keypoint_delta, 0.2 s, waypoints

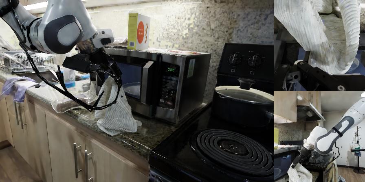R -95 172 676, 35 82 46, -80 0 60, 88. Camera 336, 1 29 96, 100 -5 0

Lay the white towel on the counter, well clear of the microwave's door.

R504507506500500496503499500
